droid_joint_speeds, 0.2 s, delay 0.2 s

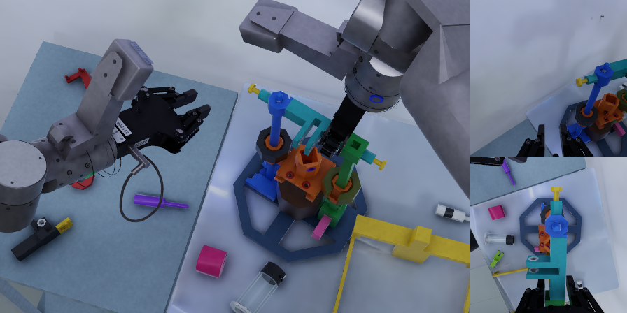R joints 124 7 -129 -64 70 52 64, 497 -35 242, 2 10 -99, 96 -30 -1, 28. L joints -24 56 26 -122 -68 43 10, 505 144 211, 74 -52 -43, -57 -82 1, 20. Camera 104 -29 1031, 39 12 -91, 29 -96 0

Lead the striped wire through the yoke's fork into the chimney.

[0.16, -0.03, -0.05, 0.09, -0.08, -0.02, 0.29, 0.58, 0.41, 0.19, -0.25, 0.01, -0.41, -0.04, 0.31, 0.73]
